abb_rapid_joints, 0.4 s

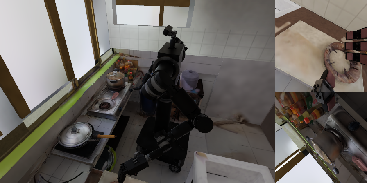R joints 130 -43 -145 -114 -112 -59 67, 441 -381 192, 35 -35 -87, 58 81 -9, 115, tips -36 85 167, 61 208 225, 58 235 200, 55 254 168. L joints 142 79 58 95 123 -25 46, 19 838 172, 62 -6 -78, -2 -100 7, 82, tips -27 -96 159, -5 -184 190, -12 -204 163, -11 -222 133. Camera -197 1288 1226, 30 -77 -56, -93 -37 0
T_ROB_R: MoveAbsJ [129.6,-43.0,-145.4,-114.1,-112.3,-58.7,66.7], vmax, fine, tool0;
T_ROB_R: g_MoveTo 115.4;
T_ROB_R: Set_thumb [-36.1,84.8,167.2];
T_ROB_R: Set_index [60.5,208.2,225.4];
T_ROB_R: Set_middle [57.6,235.3,200.3];
T_ROB_R: Set_ring [54.9,254.3,168.3];
T_ROB_L: MoveAbsJ [142.0,78.8,57.5,94.8,122.6,-25.5,46.2], vmax, fine, tool0;
T_ROB_L: g_MoveTo 82.4;
T_ROB_L: Set_thumb [-27.0,-96.2,159.1];
T_ROB_L: Set_index [-5.3,-184.0,190.2];
T_ROB_L: Set_middle [-11.7,-204.0,162.8];
T_ROB_L: Set_ring [-11.4,-222.0,133.2];

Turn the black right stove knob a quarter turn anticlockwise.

T_ROB_R: MoveAbsJ [129.4,-43.6,-146.0,-113.8,-113.4,-58.7,66.5], vmax, fine, tool0;
T_ROB_R: g_MoveTo 115.6;
T_ROB_R: Set_thumb [-36.1,85.1,166.6];
T_ROB_R: Set_index [60.2,208.2,225.4];
T_ROB_R: Set_middle [57.5,235.3,200.3];
T_ROB_R: Set_ring [55.7,254.5,168.4];
T_ROB_L: g_MoveTo 81.7;
T_ROB_L: Set_thumb [-26.5,-96.5,158.8];
T_ROB_L: Set_index [-5.4,-184.0,190.2];
T_ROB_L: Set_middle [-11.8,-203.8,162.7];
T_ROB_L: Set_ring [-11.3,-222.1,133.2];
